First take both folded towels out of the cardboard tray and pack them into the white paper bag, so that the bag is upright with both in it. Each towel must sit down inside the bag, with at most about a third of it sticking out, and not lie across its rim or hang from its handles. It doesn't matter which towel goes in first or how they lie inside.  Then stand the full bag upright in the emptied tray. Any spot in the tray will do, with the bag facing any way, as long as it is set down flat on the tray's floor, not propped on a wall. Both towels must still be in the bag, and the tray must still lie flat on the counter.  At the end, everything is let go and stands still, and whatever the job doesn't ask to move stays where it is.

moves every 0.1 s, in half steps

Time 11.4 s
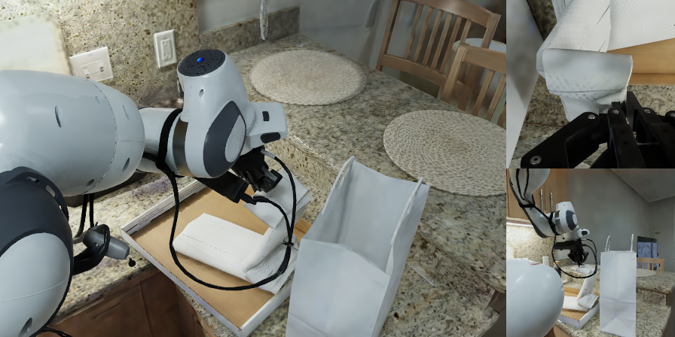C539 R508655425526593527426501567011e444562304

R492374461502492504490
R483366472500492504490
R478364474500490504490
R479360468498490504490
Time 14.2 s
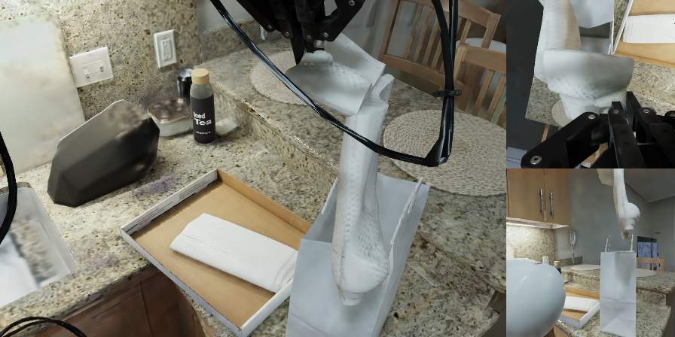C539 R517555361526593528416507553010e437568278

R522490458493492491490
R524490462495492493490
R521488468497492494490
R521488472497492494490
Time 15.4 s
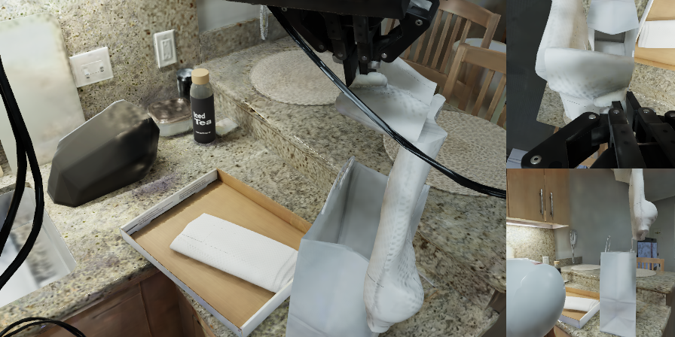C539 R529555351527593526416510553010e439568278

R503484492499492494490
R499486494499492494490
R494484497499490494491
R494484497499490494491
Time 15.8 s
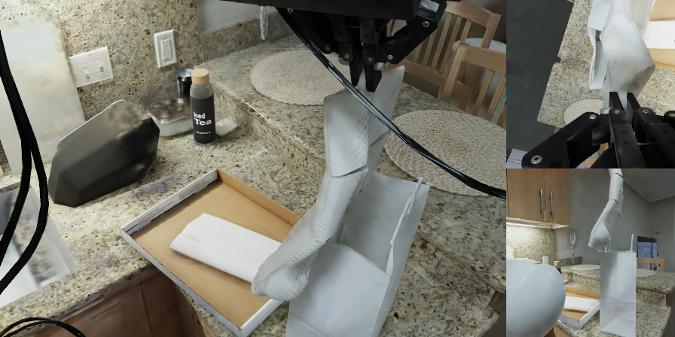C539 R529556350527593525416510553009e439568278

R494484497499492494491
R492484497499492494491
R492488497498494496491
R492492497
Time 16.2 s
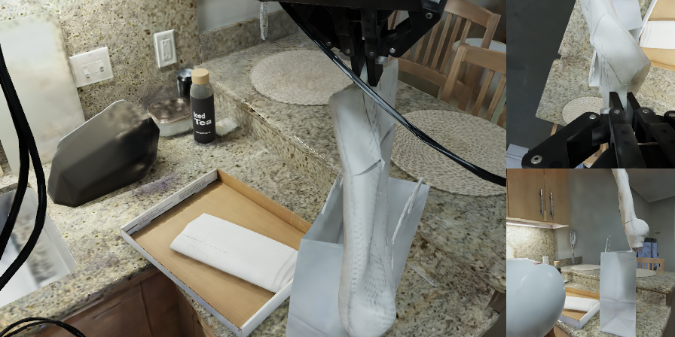C539 R530554350528592526414511550009e439568279

R492496497
R494500499
R494502499
R496504500
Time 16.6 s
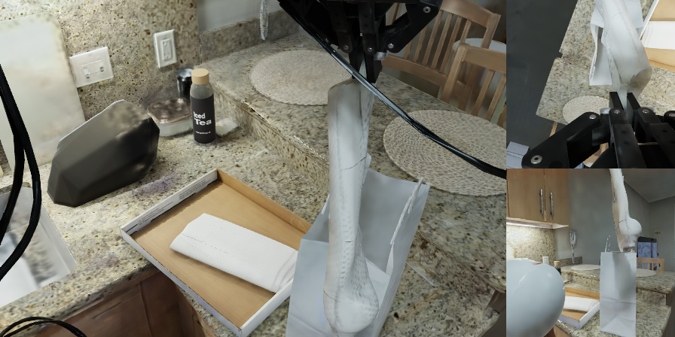C539 R529553350529592526414513550009e439568279

R496504498
R496504498
R496504500
R498504500
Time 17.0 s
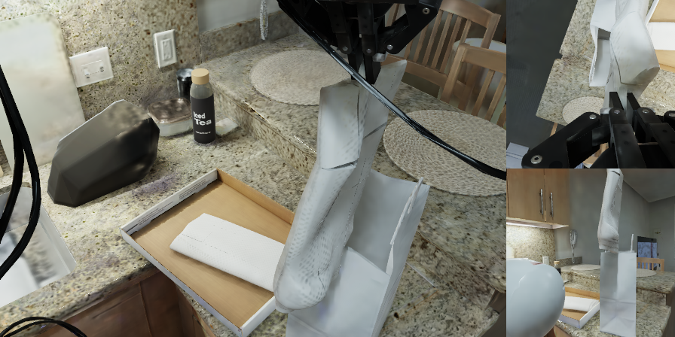C539 R529553350528592526414513550009e439568279

hold
hold
hold
hold
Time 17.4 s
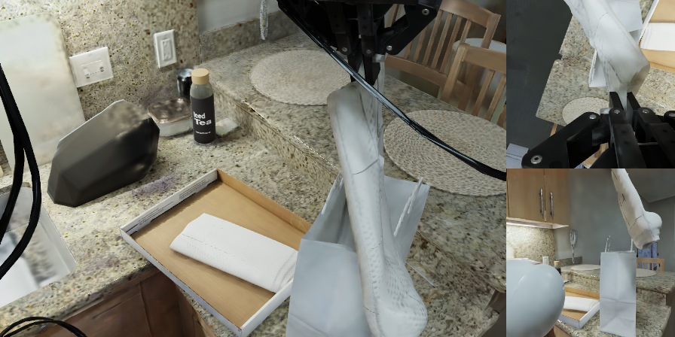C539 R529554350528593525414513550009e439568279

hold
hold
hold
hold
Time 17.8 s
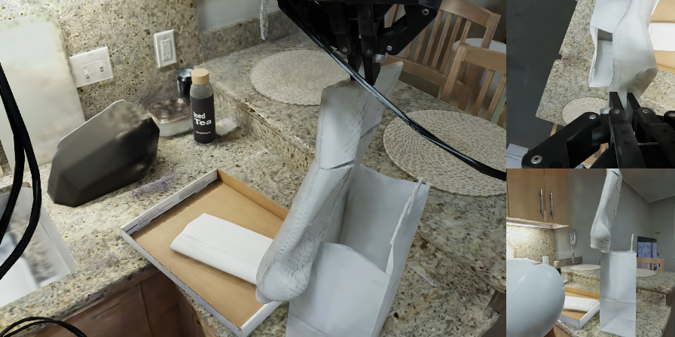C539 R529554350528593525414513550009e439568279

hold
hold
hold
hold
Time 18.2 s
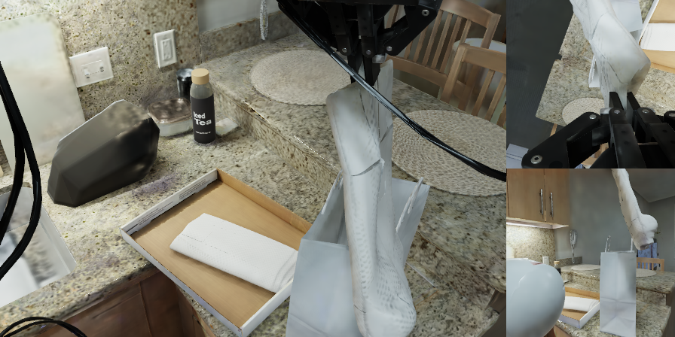C539 R529554350528593525414513550009e439568279

hold
hold
hold
hold
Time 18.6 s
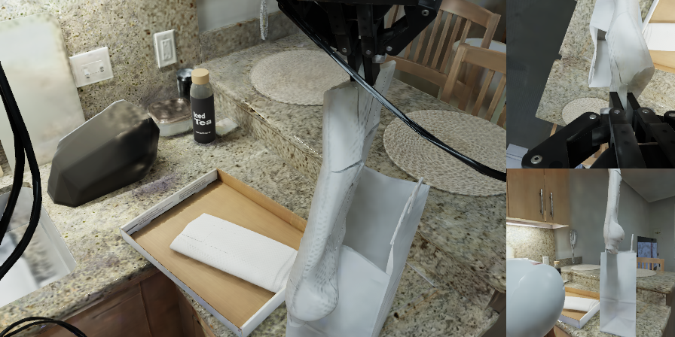C539 R529554350528593525414512550009e439568279

hold
hold
hold
hold
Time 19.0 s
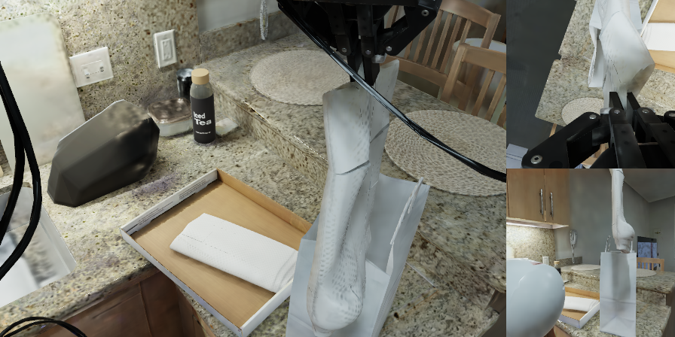C539 R529554350528593525414512550009e439568279

hold
hold
hold
hold
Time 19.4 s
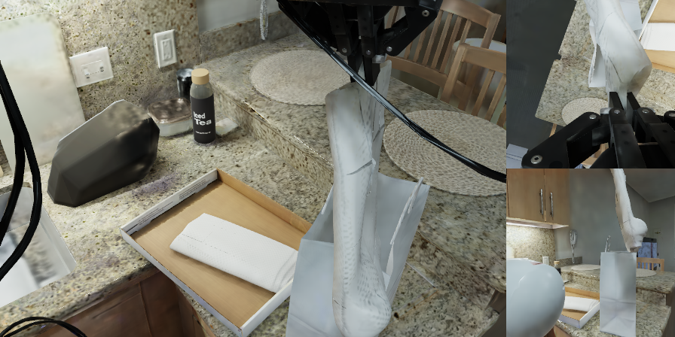C539 R529554350528593526414512550009e439568279

hold
hold
hold
hold
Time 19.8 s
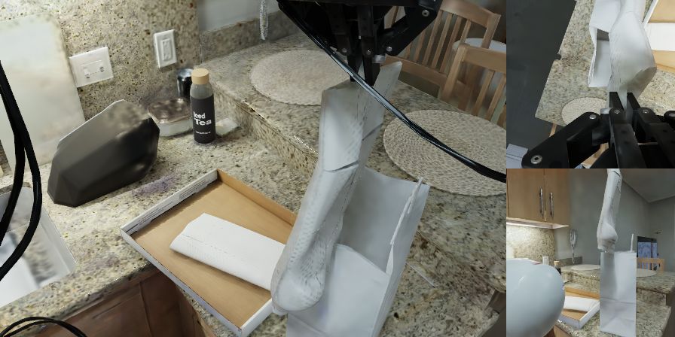C539 R529554350528593526414512550009e439568279

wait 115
R499496508
R500494518
R500490526
R501486534502500500491
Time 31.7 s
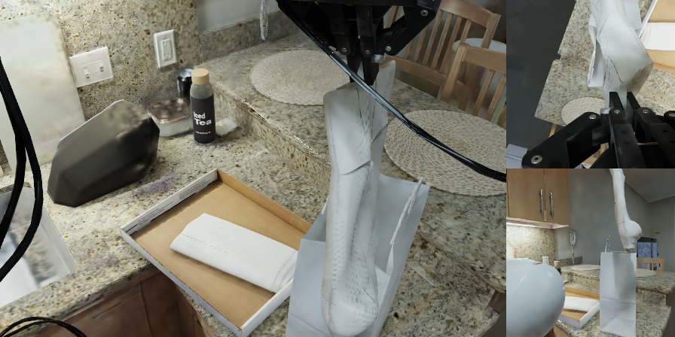C539 R529554351528593526414512550009e439568279

R500482540
R500480544
R498478546
R498478546
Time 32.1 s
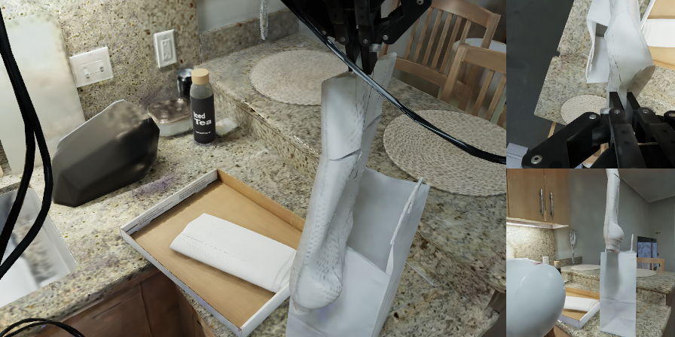C539 R529553355528592525414512550009e440567281

R501478550504500502491
R505478555
R519480572506500503491
R530484589506498505491
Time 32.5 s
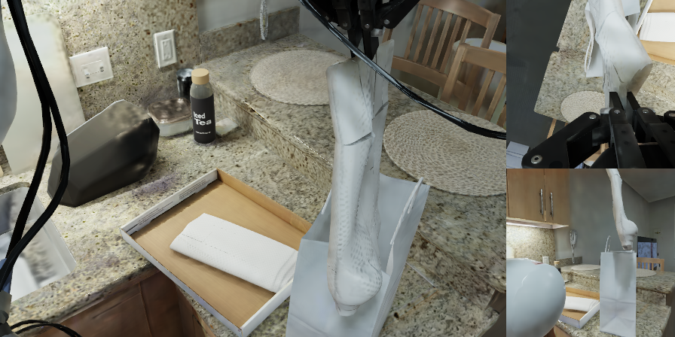C539 R531552361529592526415513550009e443565285

R530486585506498505491
R536488590506498505491
R541486592506500505491
R534486582506500505491
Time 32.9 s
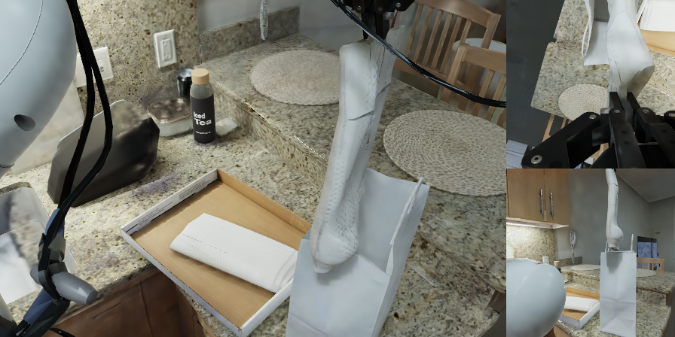C539 R536552372528592526414512550009e448563292

R538486586505498507491
R542484590505498507491
R539484580505498507491
R544488585506498505491
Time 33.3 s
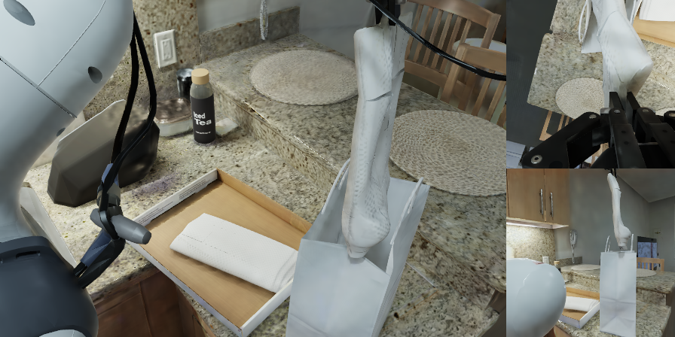C539 R542552382527593526414511550009e454562301

R546492591506498505491
R535492576506498505491
R528518561506498505491
R520544546506498505491
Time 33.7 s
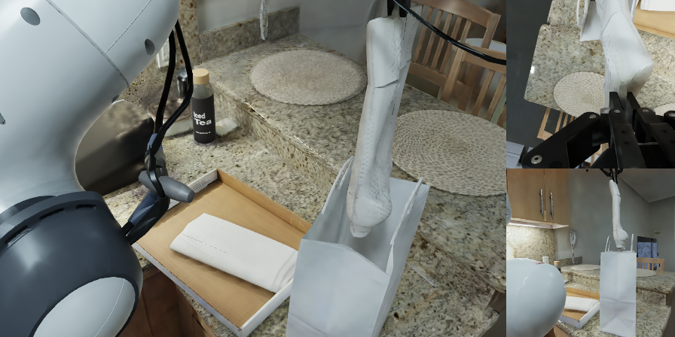C539 R547553390527593527414510550009e459562309

R509568529506498505491
R500586516506498505491
R491578507506498505491
R484584498506500505491
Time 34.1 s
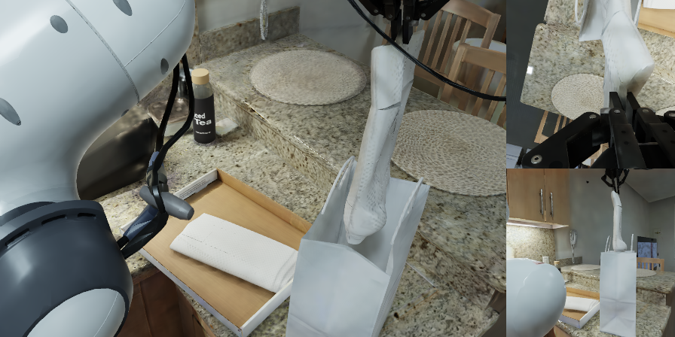C539 R551565394526593527414509550009e457562306

R480588494
R480578494
R481582490
R481588486
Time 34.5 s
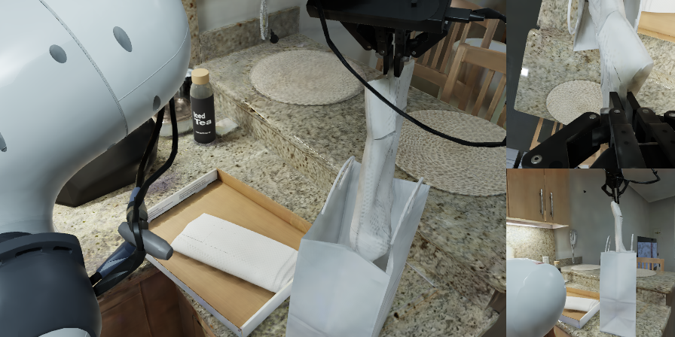C539 R550575394524593528414507550009e454562301

R483582484504500498491
R484586478506500499491
R485588472508500501491
R485588466508500501491
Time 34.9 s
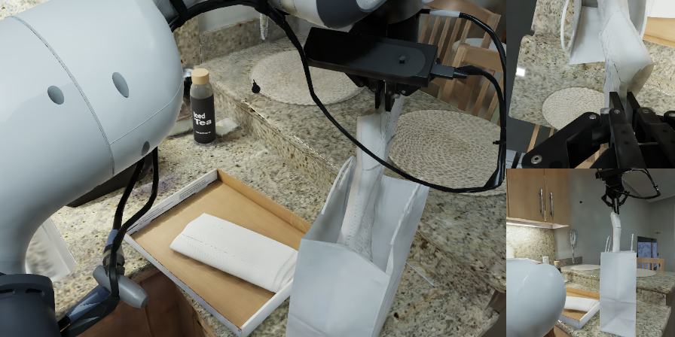C539 R549588393524592530414506550009e450563294

R486592462510500501491
R486592460510500501491
R486592460510500501491
R486592462510498501491
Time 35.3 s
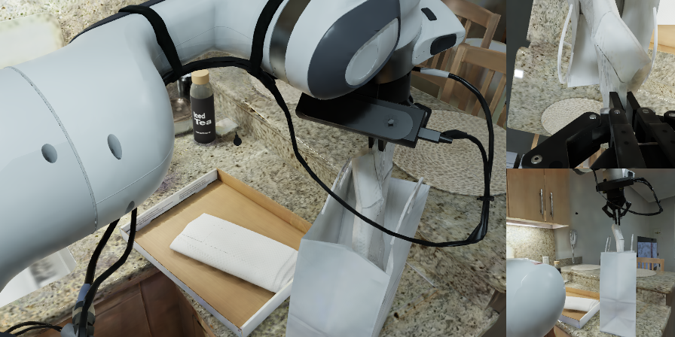C539 R548603388523592532414503552009e445564287

R487592465512496501491
R487590467512496501491
R489590471510496501491
R488590475510496501491
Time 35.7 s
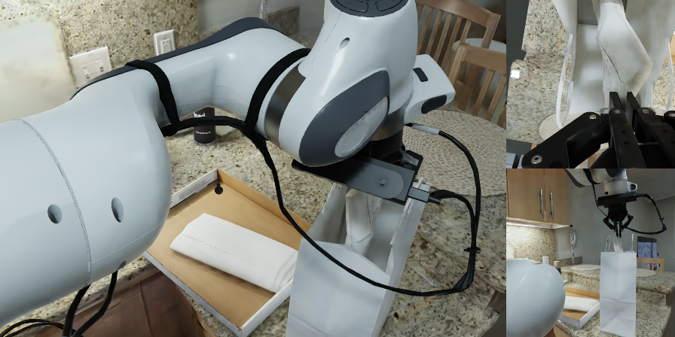C539 R547616385523591535414502551009e443566282

R490580479508496501491
R492582483508498499491
R493578485508498499491
R495574485506498499491
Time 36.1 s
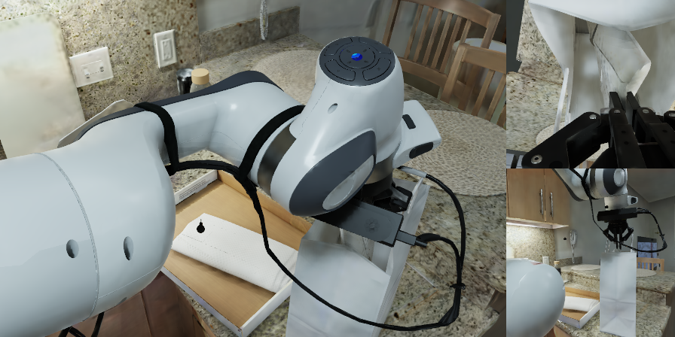C539 R546631383523590536414501551009e441567280

R495550487506498501491
R499540488506498501491
R501530490506498499491
R501530490506498499491
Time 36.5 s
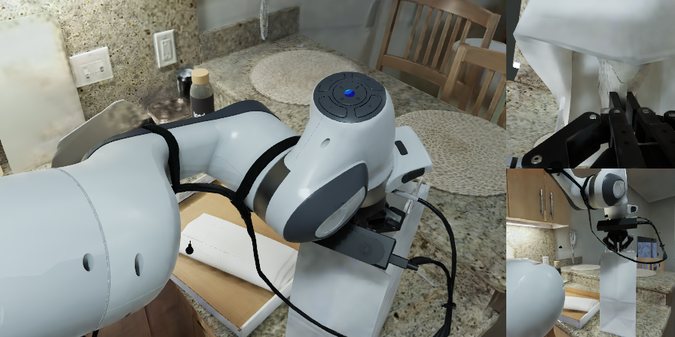C539 R545638382523590537414501551009e441567280

R501528490
R503522490
R503518490
R505514490
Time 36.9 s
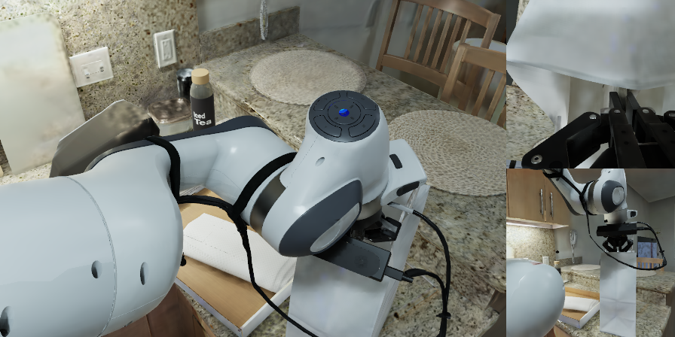C539 R545643382523590537414501551009e441567280

R505514490
R507514491
R507512491
R507506493504500500526
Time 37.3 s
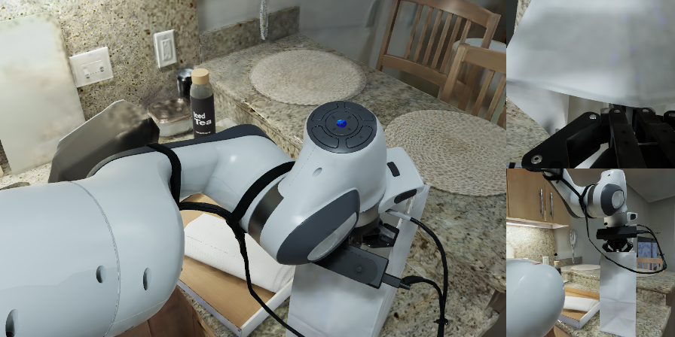C539 R544646381523590538414501550009e441567279

R509502493504500500526
R509498493504500500525
R509496493504500500515
R509498493504500500505
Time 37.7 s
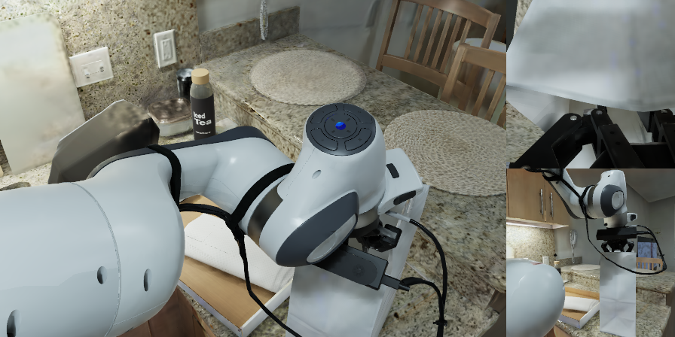C539 R544646381523590538414501551036e441567279

R509498493
R507498495
R504498496
hold
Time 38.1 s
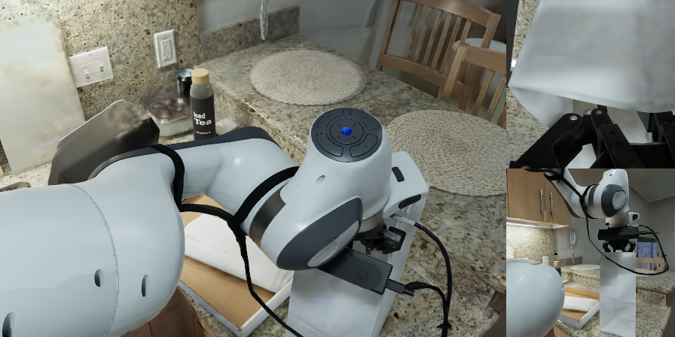C539 R545646380523589539414500551036e441567280

hold
hold
hold
hold
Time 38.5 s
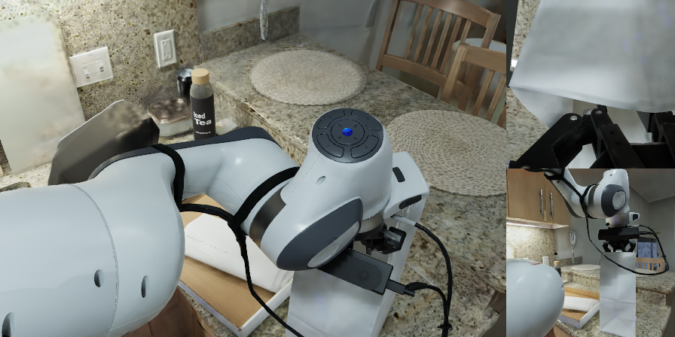C539 R545646380523589539414500551036e441567280

hold
hold
hold
hold
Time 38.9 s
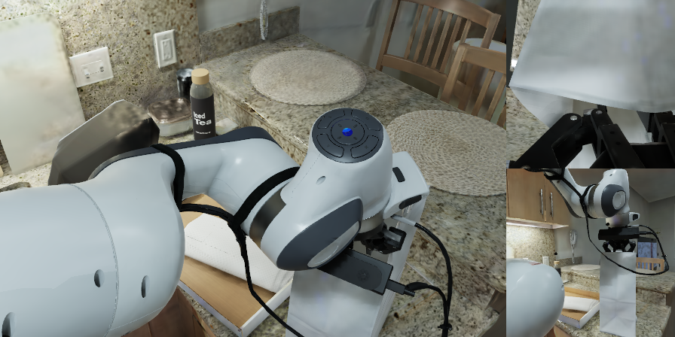C539 R545646380523589539414500551036e441567280

R491456485496500504500
R483410470491500507500
R465380463487500509500
R452364459483500508500
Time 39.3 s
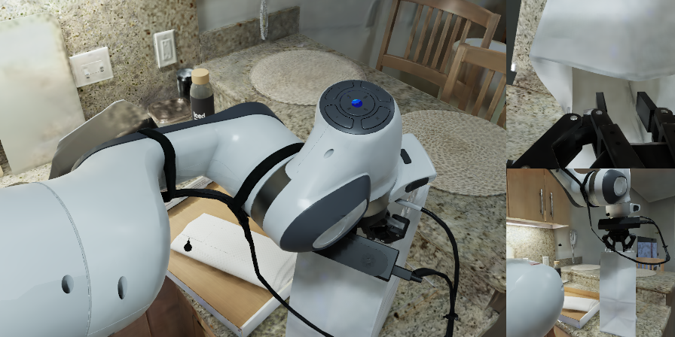C539 R543635378520590538413499549036e438569277

R430398475486502503500
R416436492486504501500
R409470501488506499500
R409490507488508497500
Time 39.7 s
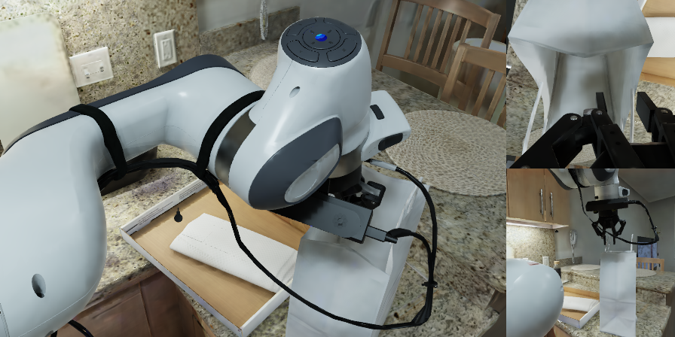C539 R533624379518592536412499547036e432572274

R407502509488508495500
R405506509490508495500
R430506501492508497500
R431514505492508497500
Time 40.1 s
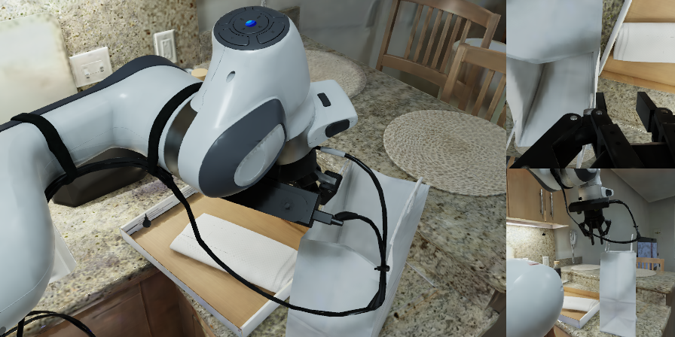C539 R519624383521592533412503547036e427575271

R428522513494508497500
R419528524492508495500
R420540535495506493500
R426546541497506494500
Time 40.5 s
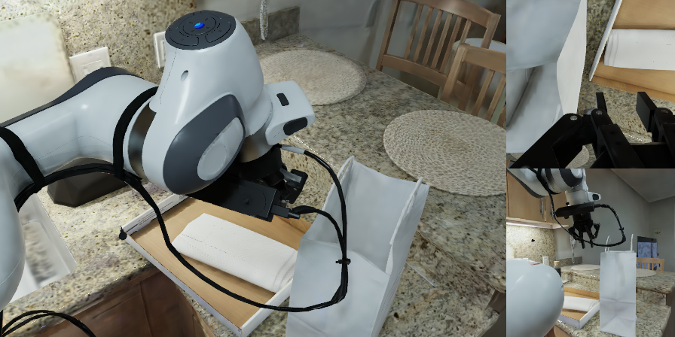C539 R509628387524592530412507547036e424577269

R433554546497506492500
R453540532499506494500
R456544536499506494500
R456548542499506494500
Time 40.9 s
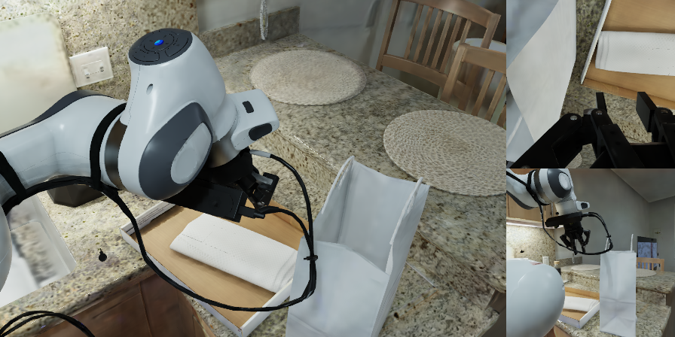C539 R501635393527592529412511547036e423577270

R451556552499506494500
R460548542498506496500
R458550544498506496500
R455552548499504494500
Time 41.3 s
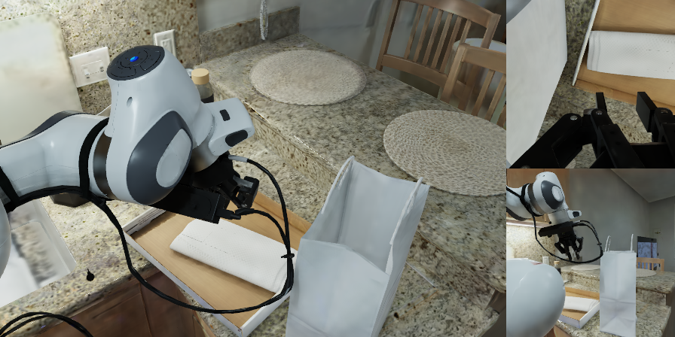C539 R496641398530591528413514547036e423576272

R448560555499504494500
R457550546498504496500
R457552546498504496500
R455554550499504494500
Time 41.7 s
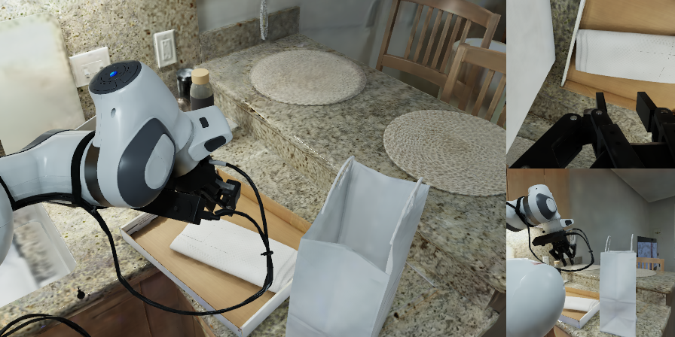C539 R489649405532590528413517546036e424573277

R450560556497504492500
R460550544497506494500
R466550545497506492500
R467550549497506490500
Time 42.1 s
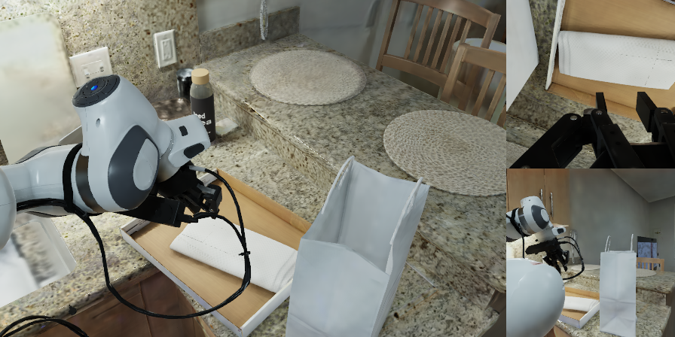C539 R481657412534590527413519546036e424570283

R462554557497504490500
R469544549497504492500
R467544553497504492500
R464546559497504490500
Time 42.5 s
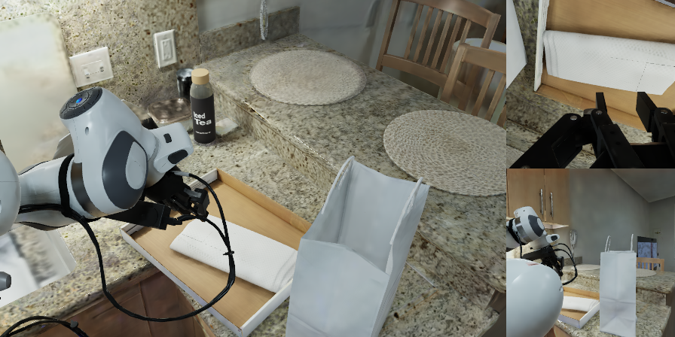C539 R475665418538589526414523545036e424568293

R458554564497504490500
R465544555499502492500
R462546559499502494500
R460548560499502492500
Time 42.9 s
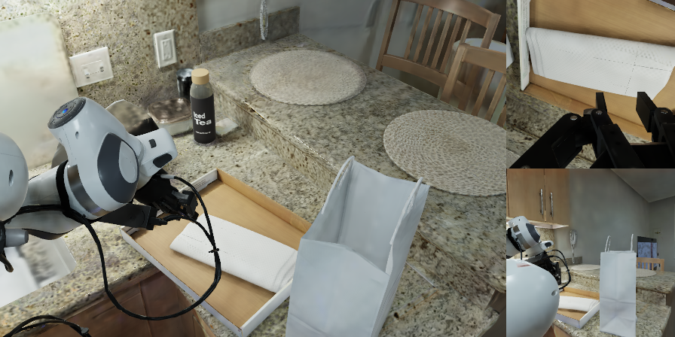C539 R469673425542587525415528545036e425567303

R453554568499502492500
R460544558499502494500
R458544560
R456544564500502496500
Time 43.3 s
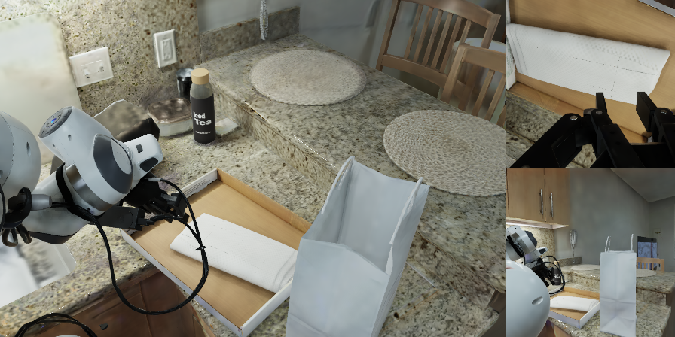C539 R464680430545586524416531544036e427566313

R451548568501504494500
R456540558
R463530553500504498505
R469518549500504496505
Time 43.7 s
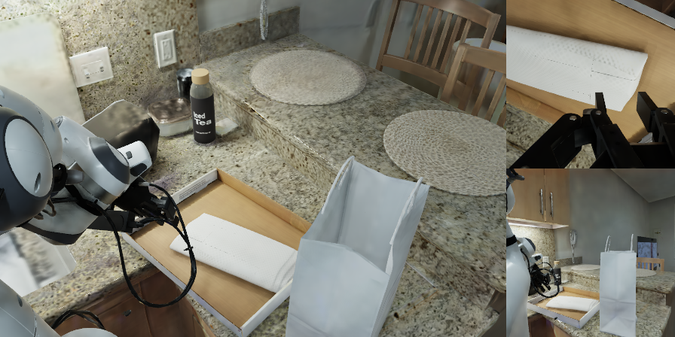C539 R457689437546586523416534543036e431566325

R476512544501504494500
R478508538503506492500
R483508531503506490500
R487506527503506490500
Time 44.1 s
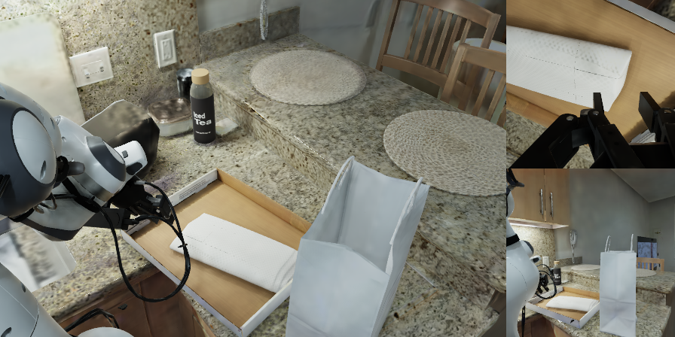C539 R453693442546586523416534542040e430569331

R490506525503506490500
R492504525503504490500
R491504527503504492500
R489504527503504492500
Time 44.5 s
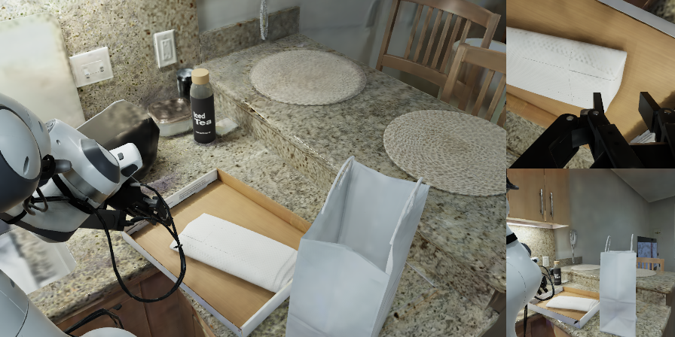C539 R452694443547585522417535543040e425571333

R492500525503502494500
R494498524503502494500
R496494520
R496494518
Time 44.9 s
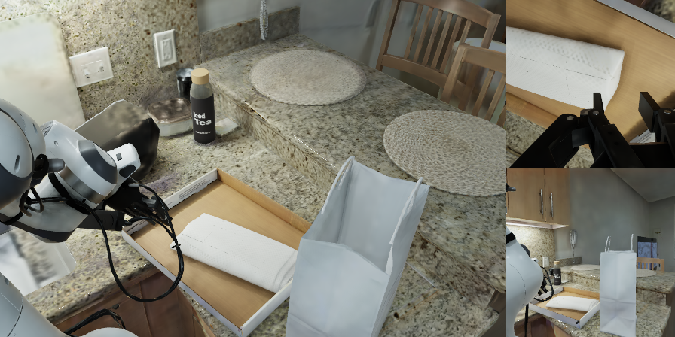C539 R452695444549584522418536543040e423572334

R496492518
R494492518
R497494514
R497496508
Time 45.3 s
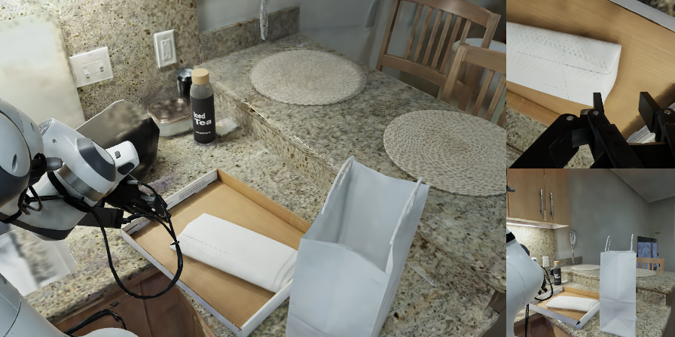C539 R451695446549584523418536544040e422573334

hold
hold
hold
hold
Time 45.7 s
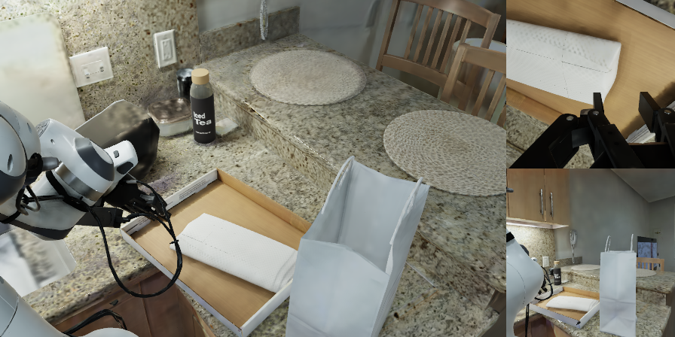C539 R451695446550583523418537544040e421573335

hold
hold
hold
hold
R510528503
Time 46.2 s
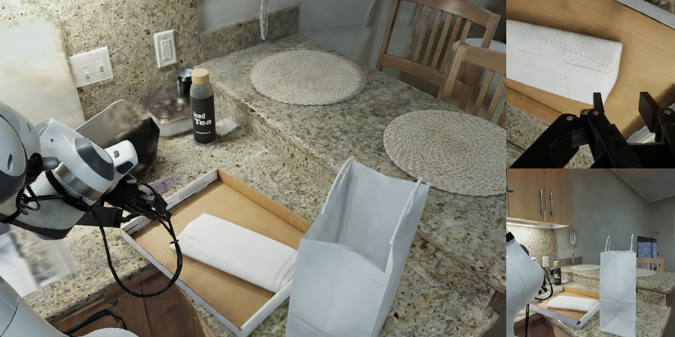C539 R451695446550583523418537544040e421574335

R519554508
R525568510
R529570517
R527566517
